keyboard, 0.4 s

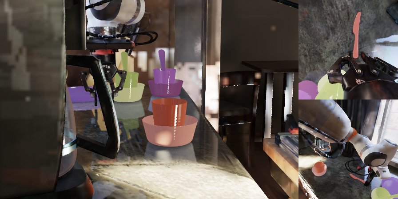R -133 255 1279, 4 98 -21, -99 1 -15, 46. Camera 271, 0 19 98, 100 0 0

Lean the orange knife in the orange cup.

> x41
